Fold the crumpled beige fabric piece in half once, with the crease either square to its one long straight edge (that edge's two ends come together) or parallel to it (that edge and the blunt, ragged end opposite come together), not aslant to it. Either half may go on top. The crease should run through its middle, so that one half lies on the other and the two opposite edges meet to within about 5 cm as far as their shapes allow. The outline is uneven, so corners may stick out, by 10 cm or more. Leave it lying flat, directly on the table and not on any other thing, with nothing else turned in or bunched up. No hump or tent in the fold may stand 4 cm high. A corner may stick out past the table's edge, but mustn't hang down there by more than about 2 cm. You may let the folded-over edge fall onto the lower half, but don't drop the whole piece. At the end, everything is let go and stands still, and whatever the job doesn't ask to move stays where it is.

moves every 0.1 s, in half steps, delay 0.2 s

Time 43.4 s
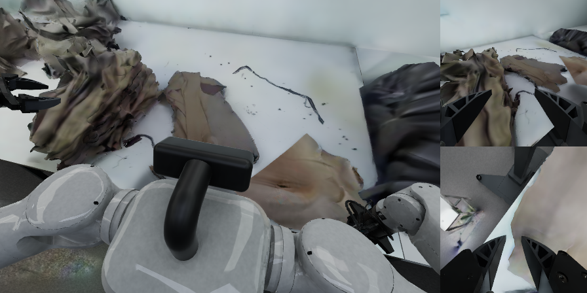C555 R609677289497600498463500593028e601581218 L382598365555556562574501433090e375585254

R500498500
hold
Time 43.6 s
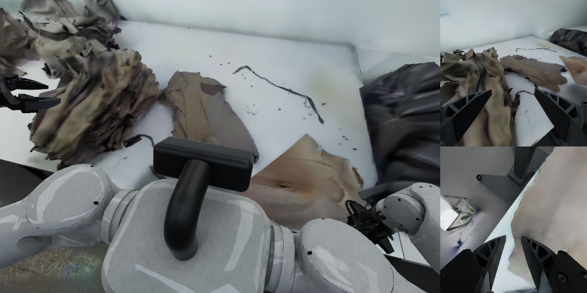C555 R609677289497600498463501593028e601581218 L382598365555556562574501433090e375585254

R500498502500500500472
R498498502500500500472
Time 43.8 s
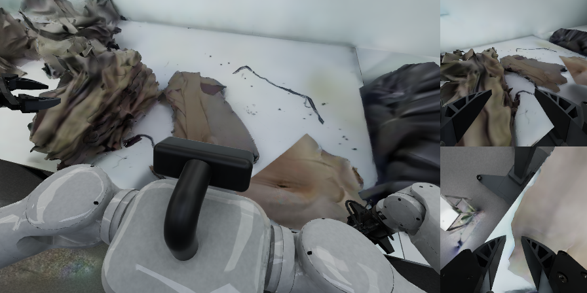C555 R609677289497600498463501593028e601581218 L382598365555556562574501433090e375585254

R498498502500500500485
R500500502502500500491
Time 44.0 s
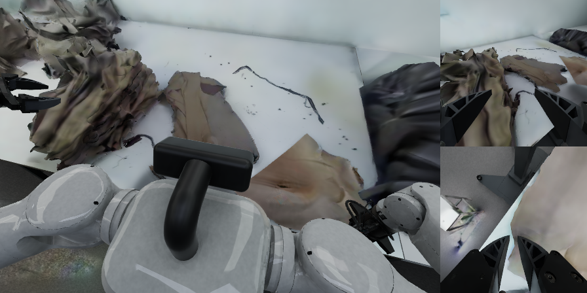C555 R609677289497600498463501593010e601581218 L382598365555556562574501433090e375585254

R500500502502500500491
R500500500500500500491
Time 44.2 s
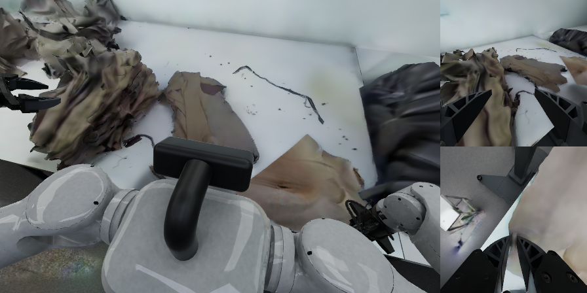C555 R609677290497600498463500593010e601581218 L382598365555556562574501433090e375585254

R500500498
hold
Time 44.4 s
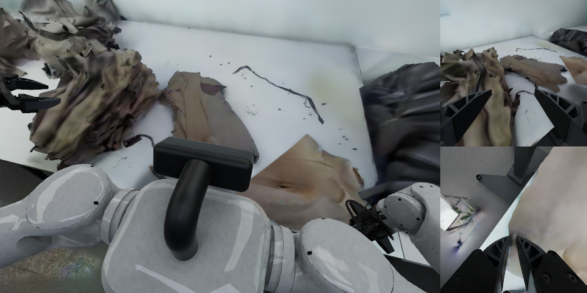C555 R609677289497600498463500593010e601581218 L382598365555556562574501433090e375585254

hold
hold
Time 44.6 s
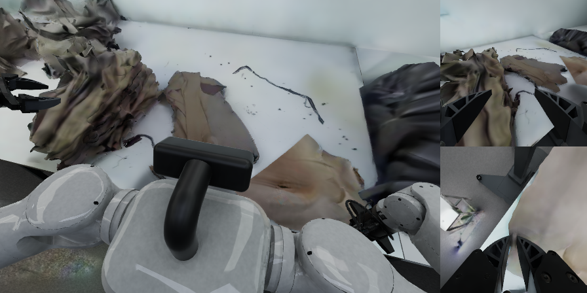C555 R609677289497600498463500593010e601581218 L382598365555556562574501433090e375585254

R498486500500500498491
R498472500499498494491
R497452506501498490491
R495440510499498486491
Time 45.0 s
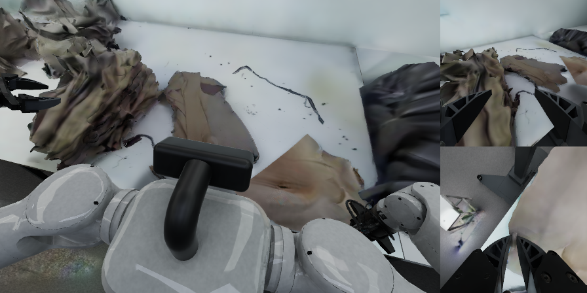C555 R608675289499600498463502593010e600581217 L382598365555556562574501433090e375585254

R490424519498494482491
R484414527498492480491
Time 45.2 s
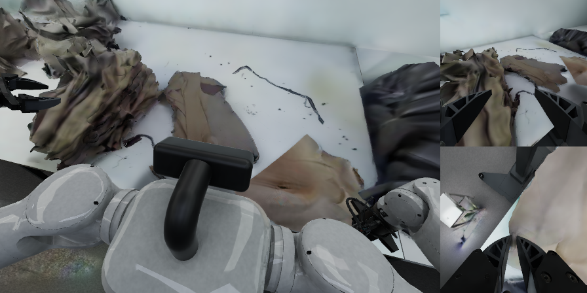C555 R608669290504600497462504593010e600581216 L382598365555556562574501433090e375585254

R475416540500488480491e517488529
R470420547500486480491e524474548
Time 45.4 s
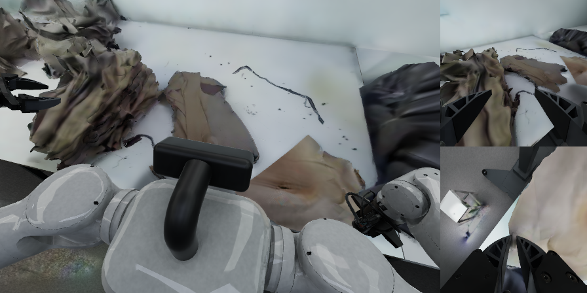C555 R607660291511599495461509592010e601580217 L382598365555556562574501433090e375585254

R466428551496484480491
R461432558496484482491
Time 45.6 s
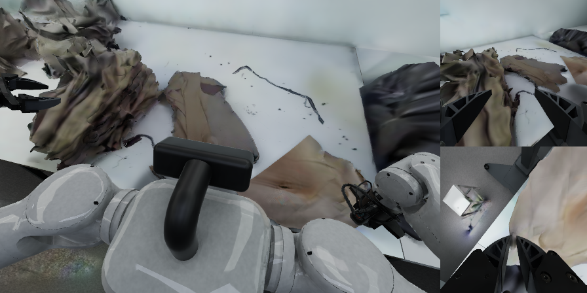C555 R604652296519598496458512590010e603578221 L382598365555556562574501433090e375585254

R454440566494482482491
R448444573492480483491e500400620
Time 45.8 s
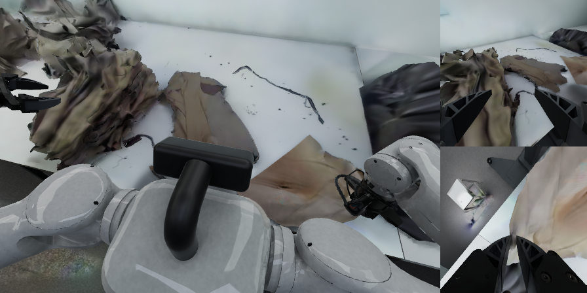C555 R600645301524597495455516588010e605572228 L382598365555556562574501433090e375585254

R441454581490478483491e486396640
R434462592490476483491e459382652
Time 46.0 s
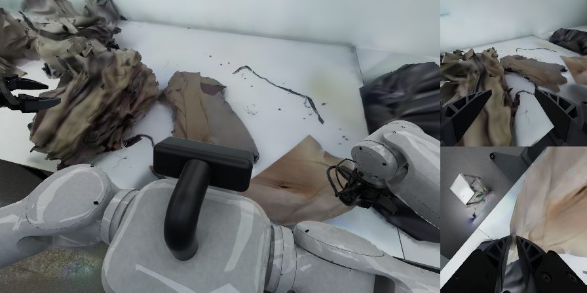C555 R597641306529595494451520585010e605564238 L382598365555556562574501433090e375585254

R428478597489474485491e433384658
R437490586489478485491
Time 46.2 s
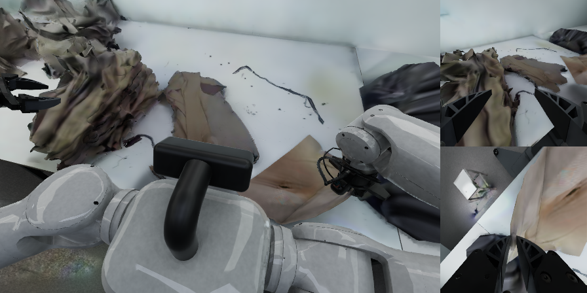C555 R590637314535594494447525581010e601553251 L382598365555556562574501433090e375585254

R446504575489484487491
R446514577487484491491e402450621
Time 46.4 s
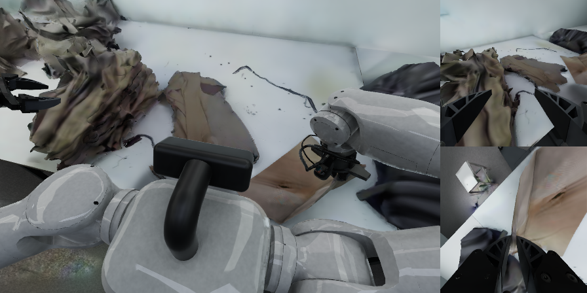C555 R584636323540591492442532575010e595544266 L382598365555556562574501433090e375585254

R446528573485484493491e394462616
R454534568485486489491
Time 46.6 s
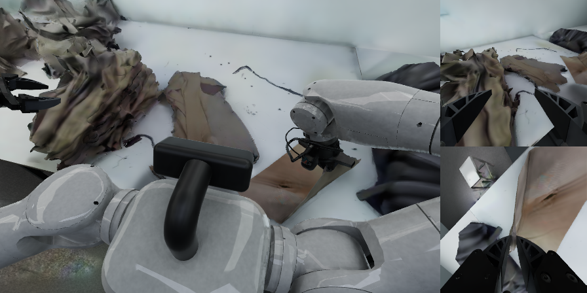C555 R577637330542590491438536570010e586539279 L382598365555556562574501433090e375585254

R453548564485488493491
R453554562484488495491e418528597
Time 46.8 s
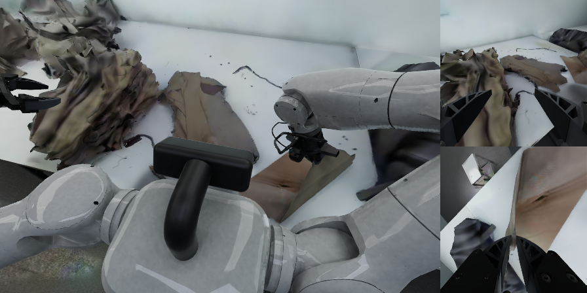C555 R573641337546588488436542564010e577538290 L382598365555556562574501433090e375585254

R456564554482490498491e413536590
R464570547482490496491
